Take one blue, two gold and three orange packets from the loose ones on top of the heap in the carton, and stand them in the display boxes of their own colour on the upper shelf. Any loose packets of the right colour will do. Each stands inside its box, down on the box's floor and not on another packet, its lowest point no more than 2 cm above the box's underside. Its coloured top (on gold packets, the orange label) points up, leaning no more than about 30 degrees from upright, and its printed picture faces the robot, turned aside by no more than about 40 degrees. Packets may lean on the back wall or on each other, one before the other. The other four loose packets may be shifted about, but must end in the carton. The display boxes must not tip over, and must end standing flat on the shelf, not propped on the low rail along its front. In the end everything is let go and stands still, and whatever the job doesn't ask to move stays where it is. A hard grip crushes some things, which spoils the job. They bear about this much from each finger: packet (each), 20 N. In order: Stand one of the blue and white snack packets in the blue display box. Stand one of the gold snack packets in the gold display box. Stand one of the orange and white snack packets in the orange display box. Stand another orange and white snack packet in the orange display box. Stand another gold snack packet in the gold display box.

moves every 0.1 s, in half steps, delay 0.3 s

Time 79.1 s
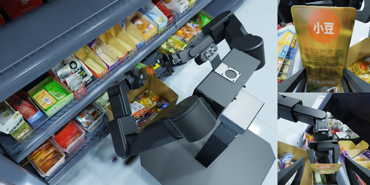C556 R515714428412504452460440569073e614683494 L506730438562531572543563435057e481728332

R500500500500500500495
R500500500500500500495
R500500500500500500495
R500500500500500500495
R500500500500500500495
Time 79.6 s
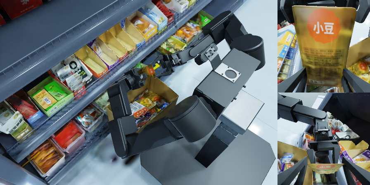C556 R515714428412504452460440569064e614683494 L506730438562531572543563435057e481728332

R500500500500500500495
R500500500500500500495
R500500500500500500495
hold
R500500500500500500507
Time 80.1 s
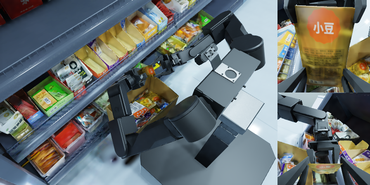C556 R515714428412504452460440569057e614683494 L506731438562531572543563435057e481728332

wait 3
L500500500500502500523
L500500500500500500523
L496502501500500502515
hold
hold
